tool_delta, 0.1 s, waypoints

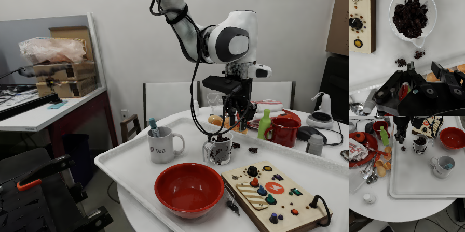R 192 308 614, 0 100 -1, -45 0 89, 41. Camera 396, -3 39 92, 100 7 0

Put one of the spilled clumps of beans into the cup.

R497505550500500500499
